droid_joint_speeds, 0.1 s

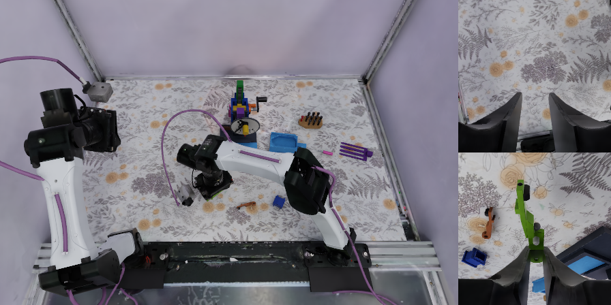R joints 63 123 105 -72 0 -60, 206 37 83, 0 0 -100, 83 56 0, 15. L joints 14 63 86 -71 17 17, 239 327 311, 69 -12 -71, -17 -99 1, 30. Camera -192 20 958, 51 0 -86, -1 -100 0

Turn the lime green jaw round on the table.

[0.00, -0.06, -0.27, 0.18, 0.00, -0.71, 1.00, 0.00, 0.00, 0.00, 0.00, 0.00, 0.00, 0.65]
